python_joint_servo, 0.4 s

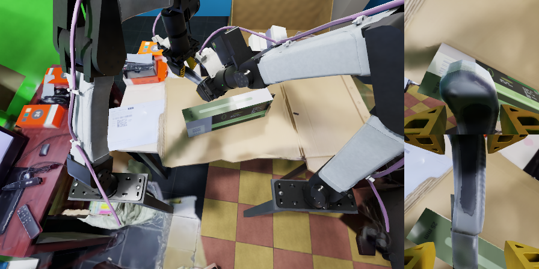R joints 40 101 54 -3 -5 -6, 320 11 253, 42 48 -77, 75 -66 -1, 51. L joints -24 130 111 -73 7 -73, 385 88 253, -10 -10 -99, 76 -64 -1, 38. Camera -84 -2 742, 43 5 -90, 5 -100 -3
right.servo_j([0.700, 1.759, 0.940, -0.060, -0.095, -0.109])
right.gripper.move(0.051)
left.servo_j([-0.413, 2.273, 1.929, -1.275, 0.129, -1.279])
left.gripper.move(0.038)

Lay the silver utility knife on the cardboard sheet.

right.servo_j([0.721, 1.837, 1.014, -0.043, -0.069, -0.076])
right.gripper.move(0.029)
left.gripper.move(0.015)
